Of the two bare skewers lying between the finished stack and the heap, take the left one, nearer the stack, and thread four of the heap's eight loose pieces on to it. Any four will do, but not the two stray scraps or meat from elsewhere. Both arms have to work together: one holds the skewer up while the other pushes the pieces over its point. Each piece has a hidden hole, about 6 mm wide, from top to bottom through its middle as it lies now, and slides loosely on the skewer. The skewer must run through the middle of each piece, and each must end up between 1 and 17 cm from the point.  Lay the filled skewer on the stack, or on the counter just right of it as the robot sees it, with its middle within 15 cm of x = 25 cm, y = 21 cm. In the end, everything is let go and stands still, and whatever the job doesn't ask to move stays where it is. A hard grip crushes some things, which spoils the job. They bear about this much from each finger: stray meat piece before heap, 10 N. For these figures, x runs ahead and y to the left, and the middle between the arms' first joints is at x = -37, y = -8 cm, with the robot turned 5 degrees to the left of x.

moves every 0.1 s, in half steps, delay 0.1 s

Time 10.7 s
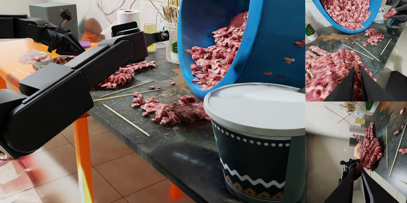C522 R478551484479516596520597488017e445563376 L444570521588543480479498402015e330537509

L540518454496468503507
L540518454496468503500
L540522452497468505500
L540522454495466505500
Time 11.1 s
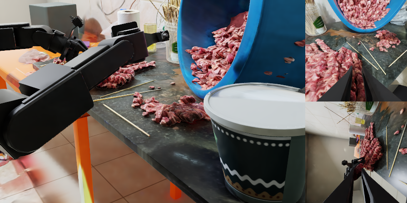C522 R478551484479516596520597488017e445563376 L453575517588547505507498400023e335549500

L540524454495466505500
L540528454495466505500
L540534454495468505500
L539534458495468505500
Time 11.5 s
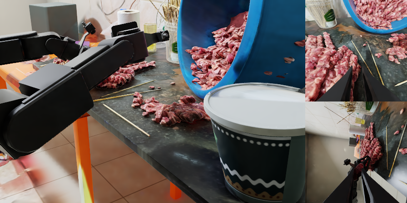C522 R478551484479516596520597488017e445563376 L462579513581550529535498406023e346560488

L535534467495470507500
L526528477495480505500
L522520488496484503500
L512520498501482504500
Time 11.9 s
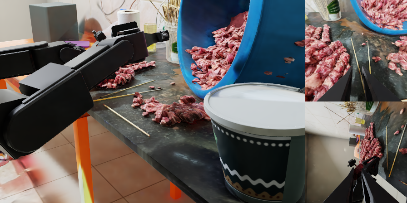C522 R478551484479516596520597488017e445563376 L468584507573553543552498415023e357566477

L513524492499486504500
L514520485497490505500
L509516494499490504500
L508510497498492502500
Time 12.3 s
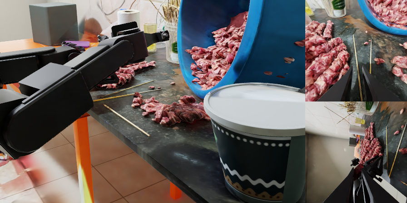C522 R478551484479516596520597488017e445563376 L470588507566555550561499421023e363567473

L505514495498488502500e522506474
L504516497501484504500e525508469
L505518493496486503500
L502510500498494500500
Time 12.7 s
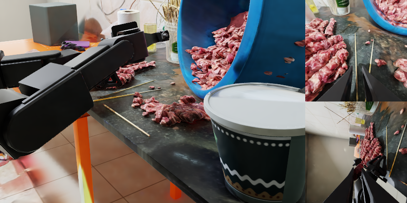C522 R478551484479516596520597488017e445563376 L471590505561556556567500426023e367568468

L496502509
L494500509
L493500507
L493500507
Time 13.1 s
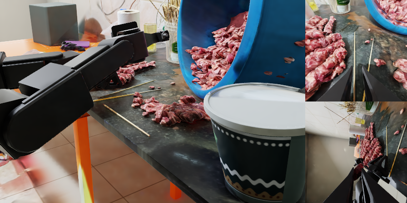C522 R478551484479516596520597488017e445563376 L472591505560557556568500427023e368568467

L495500507
L496502503
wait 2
L498502502
L496506503
L497510505
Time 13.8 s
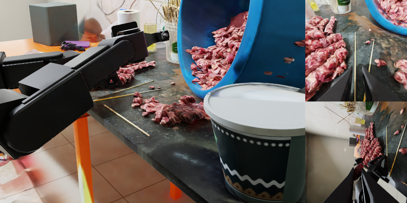C522 R478551484479516596520597488017e445563376 L472590506560557556569500427023e368568467

L495518507
L493520507498498502500
L493520507
L495516505
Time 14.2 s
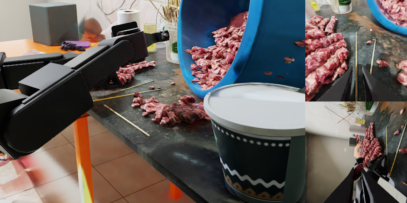C522 R478551484479516596520597488017e445563376 L471592507560556557569500428023e368568467

L494514503
L496510501
L496508501
L496508501
L498506500
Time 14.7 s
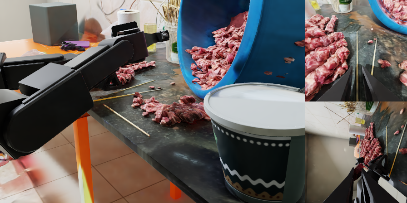C522 R478551484479516596520597488017e445563376 L471593507559556557569500428023e368568467

L498504502
hold
hold
hold
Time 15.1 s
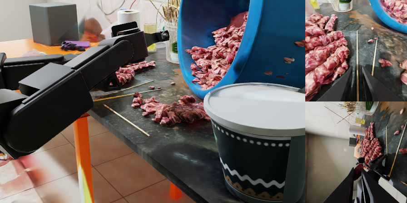C522 R478551484479516596520597488017e445563376 L471593507559557557569500428023e368568467

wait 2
L500504500
L500508500
L498512500
L500514500
L500512500
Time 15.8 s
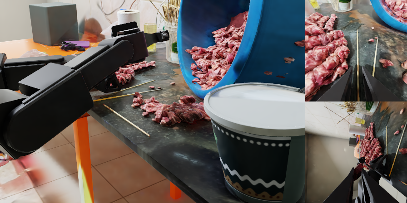C522 R478551484479516596520597488017e445563376 L471594507559557557569500428023e368568467

L500512498
L502510498
L501512496
L501512496
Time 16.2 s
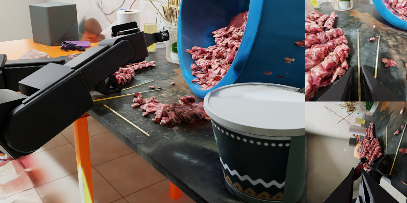C522 R478551484479516596520597488017e445563376 L471596508559556558569500428023e368568467

L503512493
L503512491
L501512494
L500500500500500500500
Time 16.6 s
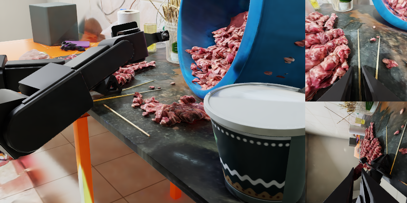C522 R478551484479516596520597488017e445563376 L471597509560555558569501428023e368568467

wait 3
L502502498500500500493
L501502496500500500493
L502502498500500500480
L500502498500500500485
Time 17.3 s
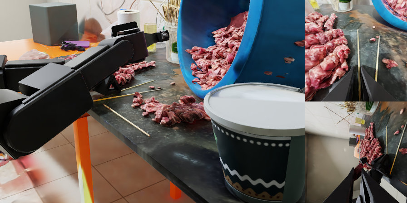C522 R478551484479516596520597488017e445563376 L471596508560555558569501428009e368568467

hold
hold
hold
hold
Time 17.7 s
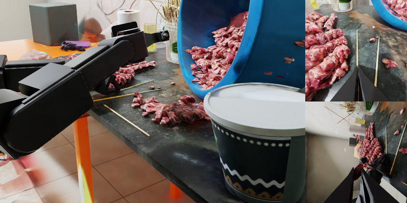C522 R478551484479516596520597488017e445563376 L471597509560555558569501428002e368568467

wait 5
L500494498
L500486498
L498464500500510498499
L498442500501520494499
L490426510504528489499
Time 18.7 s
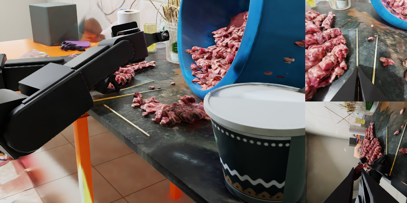C522 R478551484479516596520597488017e445563376 L471595507562557554566499425002e366568469

L484422515506536489499
L478424514506538489499
L474426515506538489499
L468430516506538489499
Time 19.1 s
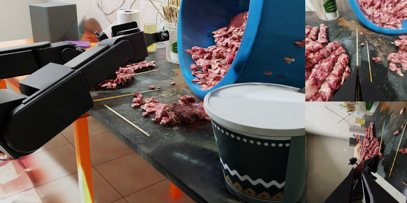C522 R478551484479516596520597488017e445563376 L469584508577553535544496410002e356564480

L463434519508536488499
L455442522506536489499
L453448521504538491499
L450454525506536491499
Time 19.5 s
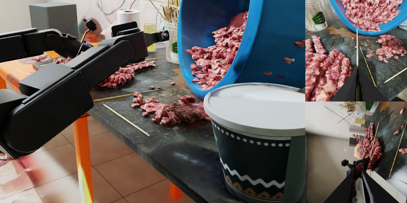C522 R478551484479516596520597488017e445563376 L462574509587548511516494402002e343557492

L448458528506536491499
L448470530505536493499
L446478538505534495499
L451480543505532495499
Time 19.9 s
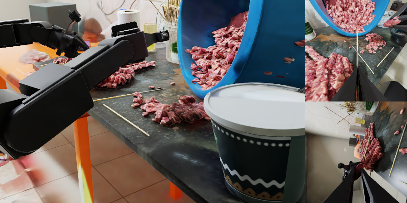C522 R478551484479516596520597488017e445563376 L451569510590542485486494401002e333546502

L461476542505528493499
L475484533503518495499
L480492526502516498499
L483488517503518495499
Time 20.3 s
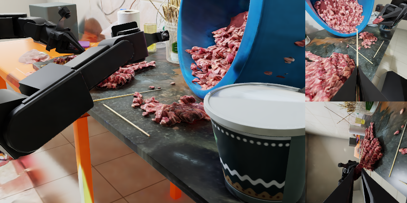C522 R478551484479516596520597488017e445563376 L443567515587538468467496406002e330537509

L485486527504512497499
L485488527504510497499
L489488520504510497499
L493490518504508497499
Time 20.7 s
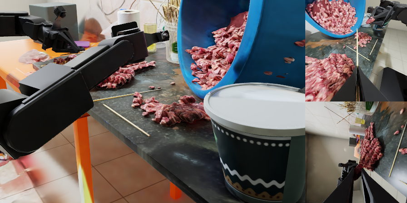C522 R478551484479516596520597488017e445563376 L439566516584536459457497410002e331534512

L493488518506510497499
L491488518504514497499
L495484519504512497499
L502486520504504497499
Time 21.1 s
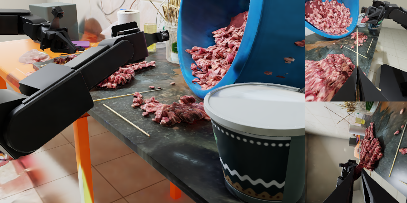C522 R478551484479516596520597488017e445563376 L437566517580535452449498414002e333533513

L502488512
L503490508
L503488506
L503488506
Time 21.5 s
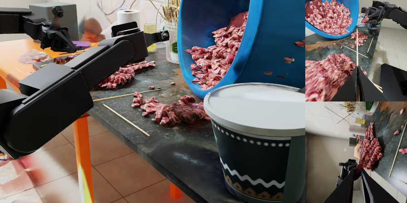C522 R478551484479516596520597488017e445563376 L437566518580535451449498414002e334532514

L503488506
L503488506
L501492504
hold
hold
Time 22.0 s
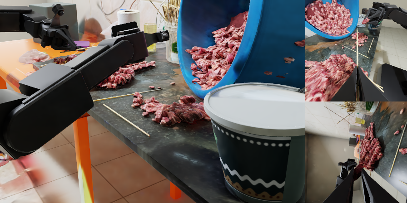C522 R478551484479516596520597488017e445563376 L437565519580535452449500414002e334531514

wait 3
R497496509502498500490e512494500
R492490526504494499490e542478496
R494490544504492497490e578456494
R513500548499494496490e603434496
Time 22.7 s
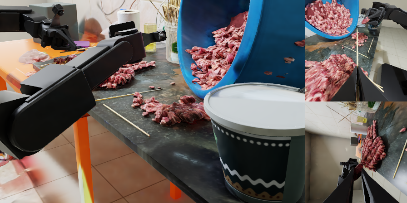C522 R476550487477513596519598492017e449561375 L437565519580535452448500414002e334531514

R529516537493500497490e603426496
R542536521487506498490e584432493
R536536506490504500490e555454492
R525520502494502499490e526476497
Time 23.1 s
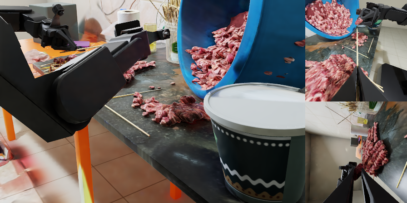C522 R479552493477514596519598491017e465550373 L437565519580535452448500414002e334531514

R513506502
R507496503
R507492503
R507492503
R507492503
R507494503
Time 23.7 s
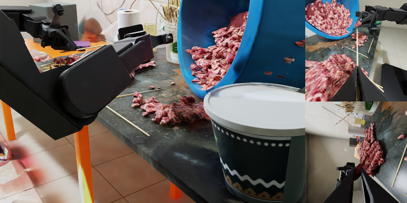C522 R481554493477516596519598489017e468548373 L437565519580535452448500414002e334531514

R505498503
hold
hold
hold
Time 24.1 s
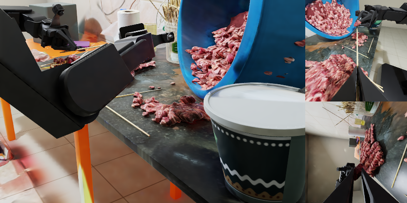C522 R482554493478516596519597488017e468547373 L437565519580535452448500414002e334531514

hold
R489500506
R482504511
R476506512
R479504510
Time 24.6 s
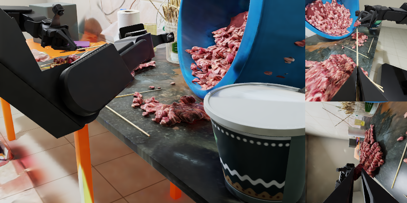C522 R482554494479516596519597488017e468547373 L437565519580535452448500414002e334531514

R476502512
R474502513
R472504513
R470506514
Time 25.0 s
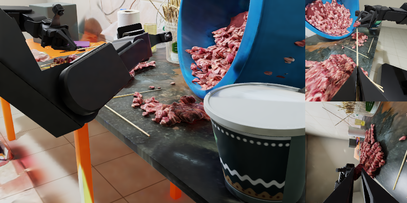C522 R480554495479516597520597488017e468547374 L437565519580535452448500414002e334531514

R470508512
R475508509
R478508504
R482508503
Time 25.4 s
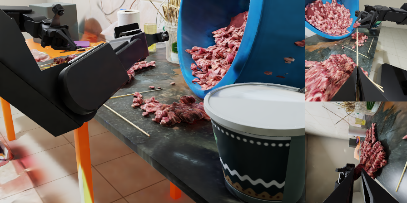C522 R479554496479516597520597489017e467548375 L437565519580535452448500414002e334531514

R482508503
R482508503
R482508503
R486504502
R492500501
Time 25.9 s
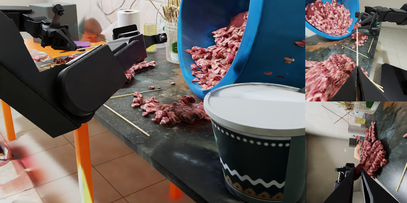C522 R477555497479516596519597488017e466548376 L437565519580535452448500414002e334531514

R496496501
hold
hold
hold
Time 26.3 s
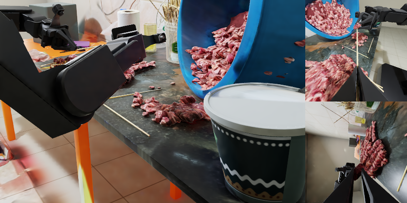C522 R476555497478516596519597489017e466549376 L437565519580535452448500414002e334531514

hold
R494500503
R491500506
R487498506
R487500506
R487502506
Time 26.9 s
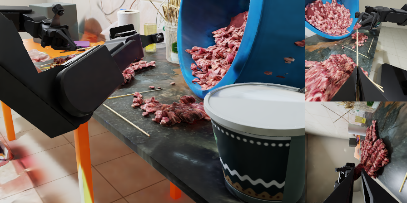C522 R475555498478515596519597489017e465549376 L437565519580535452448500414002e334531514

R487504508
R485506509
R485504509
R487506506
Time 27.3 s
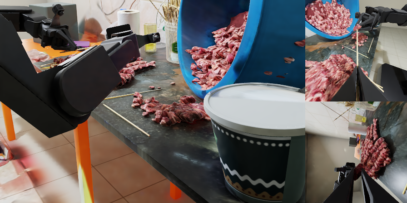C522 R472555499478515596519597489017e464550378 L437565519580535452448500414002e334531514

R487506506
R491504506
R489504506
R489504508
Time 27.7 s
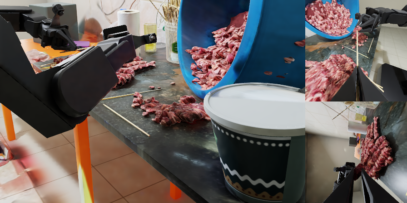C522 R470556501478515596519597489017e463550379 L437565519580535452448500414002e334531514

R487506506
R485506509
R487508508
R487506508
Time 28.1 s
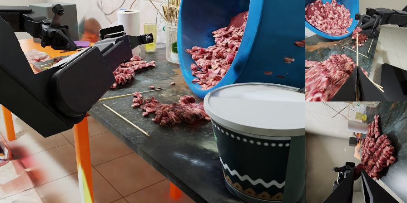C522 R468556502478515596520597489017e462551380 L437565519580535452448500414002e334531514

R487508506
R491508504
R489508506
R491508508
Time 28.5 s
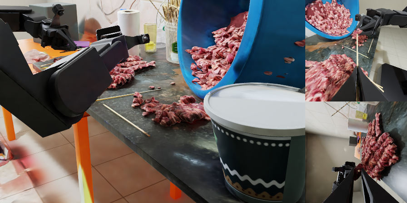C522 R465557503478515596520597489017e461551381 L437565519580535452448500414002e334531514

R487508508
R487508508
R485510509e503494506
R487508508e505494507
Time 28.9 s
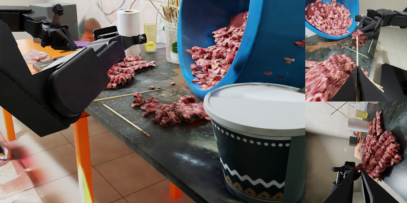C522 R463557505479515597520597489017e460551382 L437565519580535452448500414002e334531514

R489508508
R499504506
R501502506
R505500503
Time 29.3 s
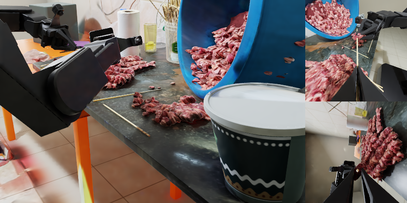C522 R460559506478516596519597489017e460551383 L437565519580535451448500414002e334531514

R506502501
R506502501
R508502501
R506502501
R506500501
